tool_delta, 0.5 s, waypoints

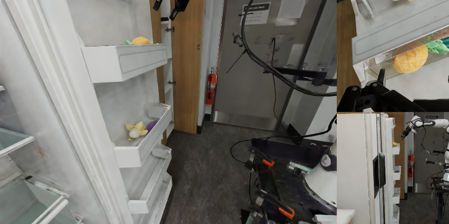R -15 -93 608, -56 81 20, -60 -23 -77, 88. Camera 413, -2 45 89, 100 4 0

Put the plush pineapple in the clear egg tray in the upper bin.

done
